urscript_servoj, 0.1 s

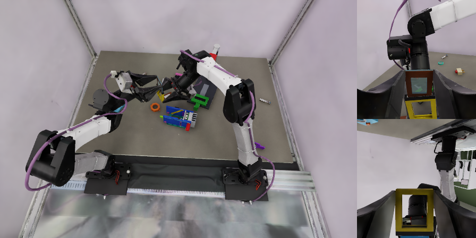R joints 34 128 118 -73 -48 97, 300 77 191, -36 67 -65, -87 -49 -3, 56. L joints -17 66 26 68 42 -10, 278 95 313, 43 -84 34, -86 -49 -14, 43. Camera -192 -1 869, 49 1 -87, 4 -100 2
servoj([0.5960, 2.2333, 2.0660, -1.2723, -0.8409, 1.6881]) # right
rq_move(93) # right
servoj([-0.3049, 1.1498, 0.4461, 1.1829, 0.7378, -0.1770]) # left
rq_move(129) # left

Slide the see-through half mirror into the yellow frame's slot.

servoj([0.5958, 2.2355, 2.0717, -1.2764, -0.8266, 1.6868]) # right
rq_move(131) # right
servoj([-0.3074, 1.1352, 0.4727, 1.0827, 0.7340, -0.1778]) # left
rq_move(167) # left
